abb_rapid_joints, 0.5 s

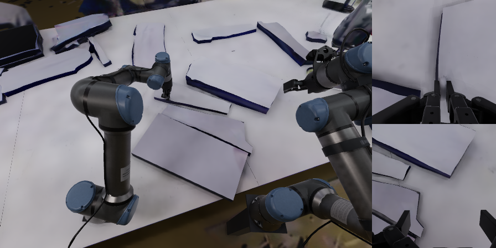R joints -72 -55 -112 -76 83 15, 378 -437 414, 47 2 -88, 2 -100 -2, 88. L joints -101 -126 -85 -59 90 272, 648 123 41, 0 0 -100, 97 -25 0, 9. Camera -164 -29 985, 55 3 -84, 4 -100 -1
T_ROB_R: MoveAbsJ [-72.0,-54.6,-111.9,-76.1,82.9,14.6], vmax, fine, tool0;
T_ROB_R: g_MoveTo 87.6;
T_ROB_L: MoveAbsJ [-101.0,-126.0,-85.3,-58.7,90.3,272.4], vmax, fine, tool0;
T_ROB_L: g_MoveTo 9.5;

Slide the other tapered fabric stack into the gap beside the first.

T_ROB_L: MoveAbsJ [-103.8,-126.8,-84.1,-59.1,90.4,270.1], vmax, fine, tool0;
T_ROB_L: g_MoveTo 0.0;
